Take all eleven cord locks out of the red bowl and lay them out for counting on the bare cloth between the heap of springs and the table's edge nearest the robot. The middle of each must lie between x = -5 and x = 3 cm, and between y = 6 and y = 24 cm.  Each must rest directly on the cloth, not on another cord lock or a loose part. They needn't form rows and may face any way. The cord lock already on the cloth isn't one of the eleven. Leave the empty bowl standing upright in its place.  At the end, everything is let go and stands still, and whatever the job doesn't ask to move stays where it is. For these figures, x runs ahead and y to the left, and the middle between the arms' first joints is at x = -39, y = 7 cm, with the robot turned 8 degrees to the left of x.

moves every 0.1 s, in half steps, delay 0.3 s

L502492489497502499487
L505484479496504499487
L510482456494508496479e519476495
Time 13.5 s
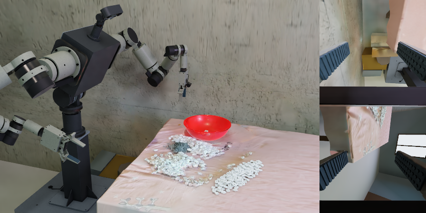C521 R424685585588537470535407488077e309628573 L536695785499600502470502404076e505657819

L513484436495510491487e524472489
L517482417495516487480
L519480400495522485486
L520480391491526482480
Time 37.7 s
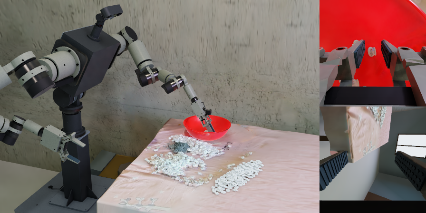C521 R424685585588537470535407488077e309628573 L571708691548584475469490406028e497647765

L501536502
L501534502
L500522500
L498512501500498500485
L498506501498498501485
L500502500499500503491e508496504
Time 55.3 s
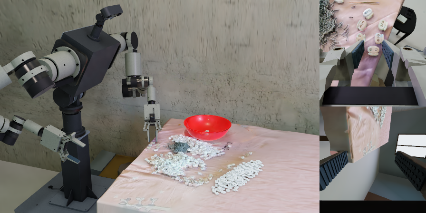C521 R424685585588537470535407488077e309628573 L492713679503584445400500495032e473675778

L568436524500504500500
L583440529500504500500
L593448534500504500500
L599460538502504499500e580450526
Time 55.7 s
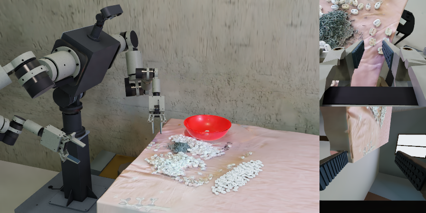C521 R424685585588537470535407488077e309628573 L500702682502584445400500496032e479671775

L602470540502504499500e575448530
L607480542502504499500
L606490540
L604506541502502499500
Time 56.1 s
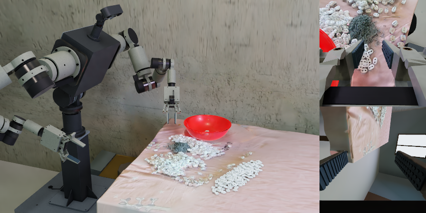C521 R424685585588537470535407488077e309628573 L519692690499584446400499500032e493662778

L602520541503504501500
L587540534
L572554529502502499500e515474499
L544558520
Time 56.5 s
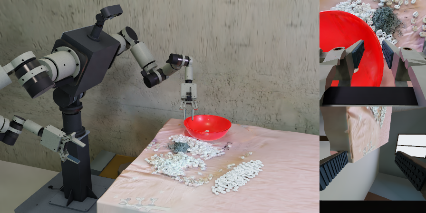C521 R424685585588537470535407488077e309628573 L542692699497585447400499504032e504652783

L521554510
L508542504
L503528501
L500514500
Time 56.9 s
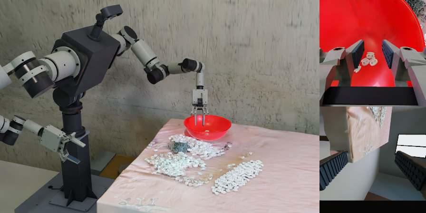C521 R424685585588537470535407488077e309628573 L554701704497585448400500505032e508647784

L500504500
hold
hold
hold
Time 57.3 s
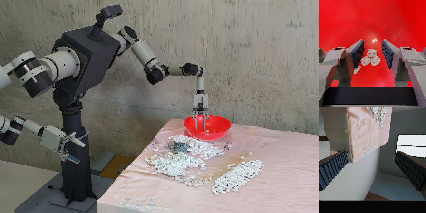C521 R424685585588537470535407488077e309628573 L556708704497585448400499505032e507648784

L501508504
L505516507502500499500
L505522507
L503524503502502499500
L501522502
